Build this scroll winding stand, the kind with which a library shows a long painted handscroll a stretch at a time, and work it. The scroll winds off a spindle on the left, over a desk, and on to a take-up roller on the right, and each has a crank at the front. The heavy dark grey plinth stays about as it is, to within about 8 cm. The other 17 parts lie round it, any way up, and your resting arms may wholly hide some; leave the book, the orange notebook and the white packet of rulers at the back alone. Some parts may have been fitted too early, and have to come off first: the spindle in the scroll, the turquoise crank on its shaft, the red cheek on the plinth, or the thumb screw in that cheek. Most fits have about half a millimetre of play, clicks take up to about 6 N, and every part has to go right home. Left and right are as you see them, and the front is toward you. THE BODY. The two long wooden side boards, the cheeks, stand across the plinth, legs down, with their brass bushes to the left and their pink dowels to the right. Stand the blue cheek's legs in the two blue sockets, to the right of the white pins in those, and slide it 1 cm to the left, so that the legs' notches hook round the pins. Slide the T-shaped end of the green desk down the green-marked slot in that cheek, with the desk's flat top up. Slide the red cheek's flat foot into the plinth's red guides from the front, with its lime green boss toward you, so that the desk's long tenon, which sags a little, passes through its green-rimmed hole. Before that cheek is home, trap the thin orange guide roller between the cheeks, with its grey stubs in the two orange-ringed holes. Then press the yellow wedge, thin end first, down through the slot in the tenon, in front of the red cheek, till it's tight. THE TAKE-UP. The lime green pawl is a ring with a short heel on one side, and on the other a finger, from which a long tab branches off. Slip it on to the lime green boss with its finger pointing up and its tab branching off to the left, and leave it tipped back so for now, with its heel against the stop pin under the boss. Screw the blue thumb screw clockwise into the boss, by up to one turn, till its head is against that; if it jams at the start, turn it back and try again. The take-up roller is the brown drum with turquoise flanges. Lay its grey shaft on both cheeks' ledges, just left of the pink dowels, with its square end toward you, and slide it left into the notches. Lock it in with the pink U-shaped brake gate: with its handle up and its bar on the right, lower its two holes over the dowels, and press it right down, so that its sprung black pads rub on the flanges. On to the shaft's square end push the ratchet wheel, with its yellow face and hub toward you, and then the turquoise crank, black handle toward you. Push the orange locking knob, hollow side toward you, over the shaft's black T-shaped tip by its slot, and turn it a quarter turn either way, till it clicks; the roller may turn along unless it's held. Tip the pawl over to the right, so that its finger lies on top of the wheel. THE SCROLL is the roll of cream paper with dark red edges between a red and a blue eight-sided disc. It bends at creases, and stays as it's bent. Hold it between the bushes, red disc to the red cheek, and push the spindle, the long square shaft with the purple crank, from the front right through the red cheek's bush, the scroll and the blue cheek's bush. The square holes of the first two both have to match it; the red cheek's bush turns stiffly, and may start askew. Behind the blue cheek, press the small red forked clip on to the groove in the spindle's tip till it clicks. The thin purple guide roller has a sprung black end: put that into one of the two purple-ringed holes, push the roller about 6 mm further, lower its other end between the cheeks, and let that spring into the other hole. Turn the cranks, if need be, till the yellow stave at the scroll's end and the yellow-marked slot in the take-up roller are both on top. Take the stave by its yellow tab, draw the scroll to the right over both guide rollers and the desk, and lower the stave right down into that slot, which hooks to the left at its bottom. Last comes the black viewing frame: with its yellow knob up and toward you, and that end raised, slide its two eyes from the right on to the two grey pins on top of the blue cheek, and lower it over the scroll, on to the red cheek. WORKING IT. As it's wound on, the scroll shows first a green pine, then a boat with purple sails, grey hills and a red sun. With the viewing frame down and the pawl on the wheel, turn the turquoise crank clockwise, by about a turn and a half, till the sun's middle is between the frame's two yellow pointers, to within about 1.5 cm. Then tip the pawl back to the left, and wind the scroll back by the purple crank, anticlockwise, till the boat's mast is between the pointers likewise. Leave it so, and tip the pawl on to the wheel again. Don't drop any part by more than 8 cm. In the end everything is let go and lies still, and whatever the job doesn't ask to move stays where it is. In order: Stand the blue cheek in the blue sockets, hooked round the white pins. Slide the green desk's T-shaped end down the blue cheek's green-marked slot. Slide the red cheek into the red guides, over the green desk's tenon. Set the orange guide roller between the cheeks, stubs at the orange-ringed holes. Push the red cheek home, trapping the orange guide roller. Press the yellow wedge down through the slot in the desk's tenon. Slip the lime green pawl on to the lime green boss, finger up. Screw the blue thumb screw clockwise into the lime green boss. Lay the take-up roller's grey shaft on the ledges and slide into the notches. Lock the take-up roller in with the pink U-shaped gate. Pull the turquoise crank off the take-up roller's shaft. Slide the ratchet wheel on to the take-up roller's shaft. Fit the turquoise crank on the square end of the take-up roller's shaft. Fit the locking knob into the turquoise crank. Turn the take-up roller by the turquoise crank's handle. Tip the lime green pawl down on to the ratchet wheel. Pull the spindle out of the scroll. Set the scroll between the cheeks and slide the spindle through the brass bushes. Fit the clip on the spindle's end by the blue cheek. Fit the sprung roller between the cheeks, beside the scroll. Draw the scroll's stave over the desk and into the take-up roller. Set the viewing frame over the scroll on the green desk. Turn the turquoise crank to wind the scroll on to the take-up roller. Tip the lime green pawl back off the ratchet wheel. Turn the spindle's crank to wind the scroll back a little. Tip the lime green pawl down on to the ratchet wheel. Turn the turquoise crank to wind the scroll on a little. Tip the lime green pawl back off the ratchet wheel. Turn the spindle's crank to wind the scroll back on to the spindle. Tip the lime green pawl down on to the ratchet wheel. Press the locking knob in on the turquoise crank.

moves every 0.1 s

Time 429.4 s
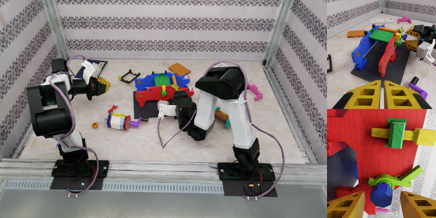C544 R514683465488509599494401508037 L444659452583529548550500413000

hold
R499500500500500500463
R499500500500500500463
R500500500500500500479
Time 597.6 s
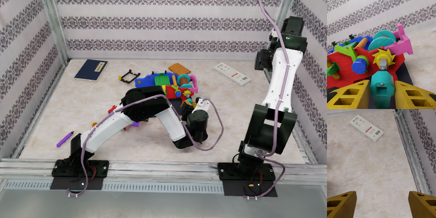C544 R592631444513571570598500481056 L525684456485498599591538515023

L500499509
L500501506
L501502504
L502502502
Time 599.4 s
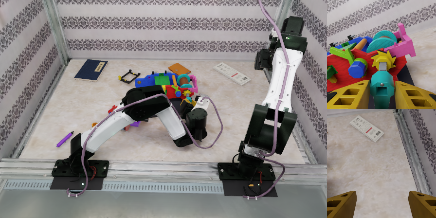C544 R592631444513570570598501481056 L524685459484498599591539516023

L499497507502498499490
L498496507500497494490
L498497506498499495490
L497496506496501496490
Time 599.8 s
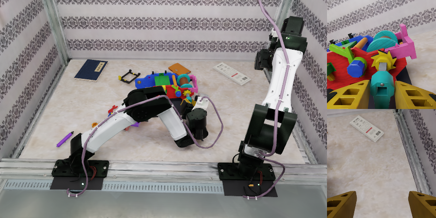C544 R592631444513570570598501481056 L525685459482498598593534518023

L497497506497503504490
L497497505499505510490
L497498504502503506490
L498497501504500502490
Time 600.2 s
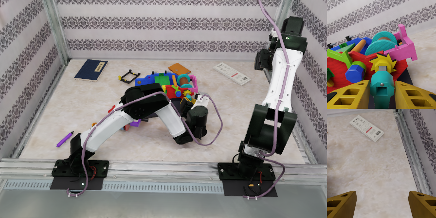C544 R592631444513570570598501481056 L524685461484498599591538515023

L498498500502499499490
L498497499500499499490
L498498499
L498498499
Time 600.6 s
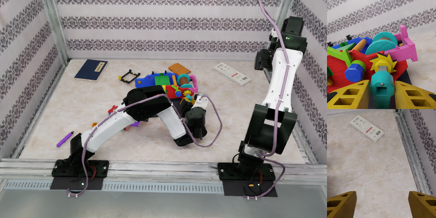C544 R592631444513570570598501481056 L524685461484497599592535516023

L498497499498500503490
L498497499498500503490
L498498499
L498498499
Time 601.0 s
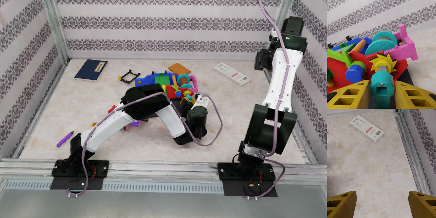C544 R592631444513570570598501481056 L524685461484498599591539515023

L498498499
L499498499
L499498499
L499498499
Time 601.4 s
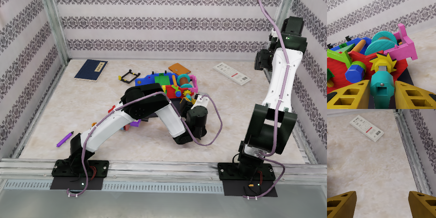C544 R592631444513570570598501481056 L524685461485498599591539515023

L499498499
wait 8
L498498505502499501490
L497497510503499504490
L497498510503499503490
L496502513502497499490
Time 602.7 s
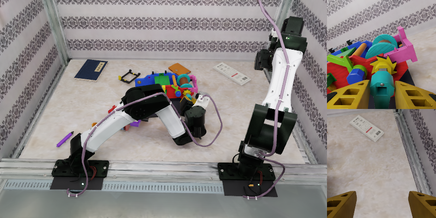C544 R592631444513570570598501481056 L524683461486497599589542514023

L495502516501496494490
L494502519500494491490
L494502519500494491490
L494500520499496493490
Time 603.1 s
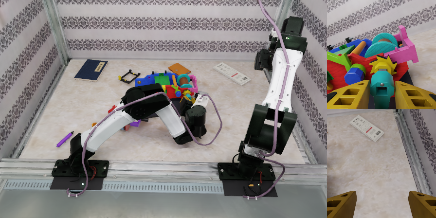C544 R592631444513570570598501481056 L524684462484498599591538515023

L494499521497498496490
L494498520497499498490
L493499519499500503490
L493500517501501508490
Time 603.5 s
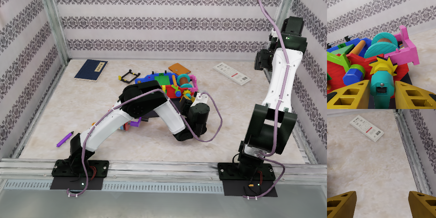C544 R592631444513570570598501481056 L524684463485500599592537514023

L493500517503499505490
L493500516505497499490
L494500516504496496490
L494500516501496495490
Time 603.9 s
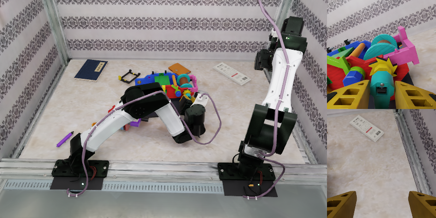C544 R592631444513570570598501481056 L524684463486497599591540514023

L494500516500496496490
L494500516500496497490
L494499514500496498490
L495499512500496499490
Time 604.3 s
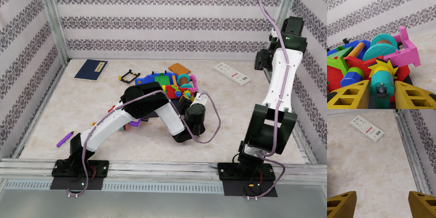C544 R592631444513570570598501481056 L524684465486498599591538514023

L495499511500496499490
L495499510500497499490
L495499508
L495499508
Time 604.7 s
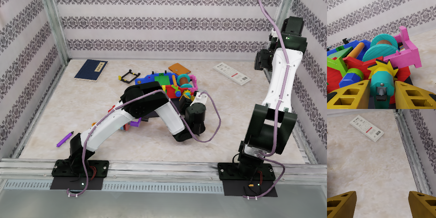C544 R592631444513570570598501481056 L524684465485498599591538515023

L498499504500499500514
L500500500500500500512
L502499498500501500510
L508498492500503500500
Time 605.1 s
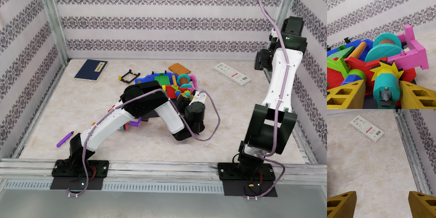C544 R592631444513570570598501481056 L522684467483498599591538516034

L507498482500502500500
L504498476500500500500
L500498473500498500500
L499498472
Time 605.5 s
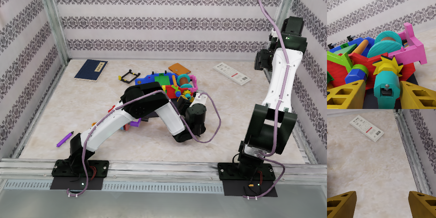C544 R592631444513570570598501481056 L522685463481498598590539518034

L498497477500499499500
L501497482
L504496484501501498500
L506495483501502498500
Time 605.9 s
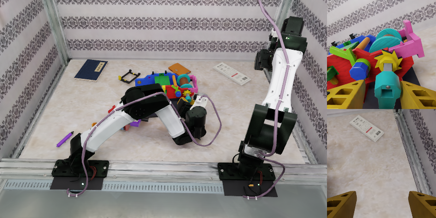C544 R592631444513570570598501481056 L522685461481498598590540518034

L508496482501503497500
L509497482501504497500
L510498484501504498500
L510498487501505498500
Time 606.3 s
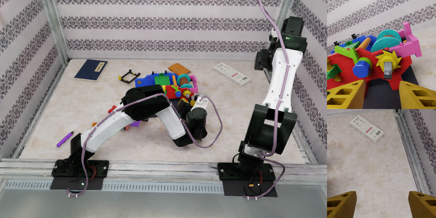C544 R592631444513570570598501481056 L523684459481498598590539518034

L509499488501504499500
L509499489501504499500
L509500490501504499500
L509501490500505499500
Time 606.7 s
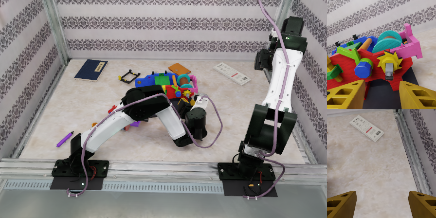C544 R592631444513570570598501481056 L523684458481498598591538518034

L510502490500505500500
L508502491500504500500
L505501494
L503501498
